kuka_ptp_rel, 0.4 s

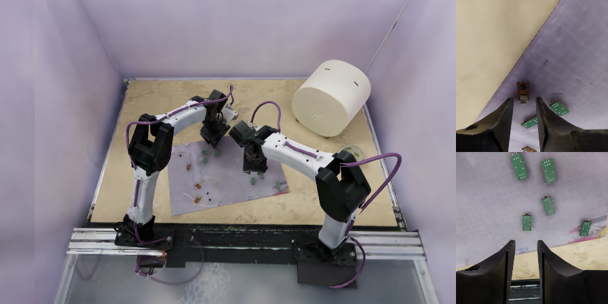R joints 46 104 77 -52 14 45, 253 -60 78, 29 -3 -96, 0 -100 3, 25. L joints -26 126 97 -48 3 13, 395 113 19, 16 -14 -98, -63 -78 1, 26. Camera -139 -23 915, 48 7 -87, 8 -100 -3

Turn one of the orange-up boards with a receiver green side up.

R: GRIP(25.5)
L: PTP_REL {A1 0.19, A2 0.03, A3 0.11, A4 -0.07, A5 -0.02, A6 0.18}
L: GRIP(26.4)
